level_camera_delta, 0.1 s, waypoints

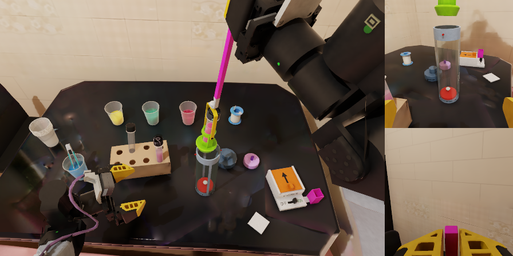R 65 131 340, -47 -25 85, 88 -1 48, 10. L -151 596 295, 91 2 41, 41 0 -91, 93. Camera 788, 0 77 64, 100 0 0

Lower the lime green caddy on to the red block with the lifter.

R499510514497502499490 L500500501500499500501
